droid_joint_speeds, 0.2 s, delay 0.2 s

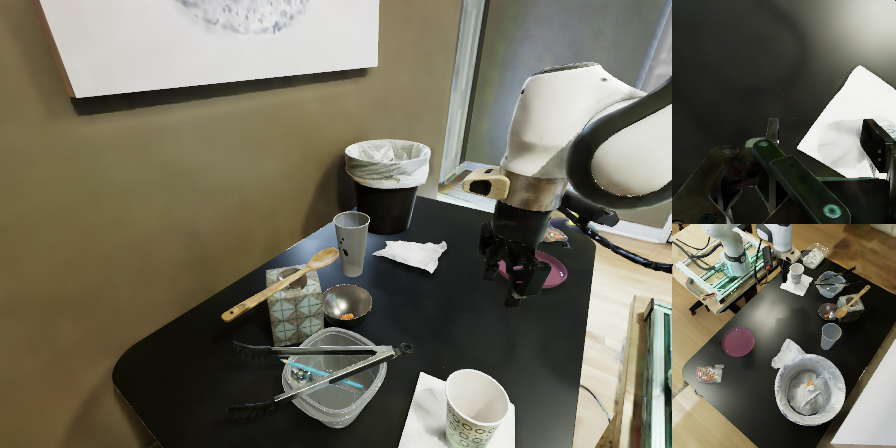R joints -3 -20 20 -171 14 152 -46, 313 70 197, 2 0 -100, -75 66 -1, 64. Camera 224 581 567, 60 -65 -47, -75 -66 -3

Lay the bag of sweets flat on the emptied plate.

[-0.20, 0.08, -0.15, 0.01, -0.11, 0.07, -0.21, 0.28]
